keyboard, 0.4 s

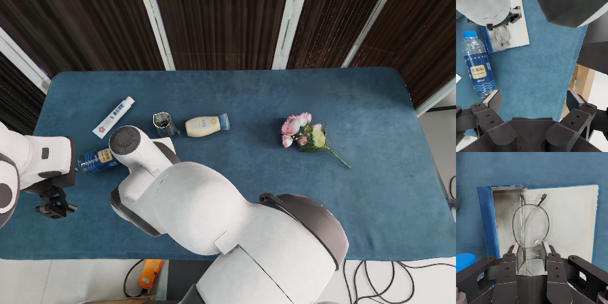R -248 836 300, -7 99 15, 33 17 -93, 27. L -361 593 163, 1 100 1, 21 1 -98, 85. Camera 867, 0 92 40, 100 0 0

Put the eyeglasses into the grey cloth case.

R> a1 x27
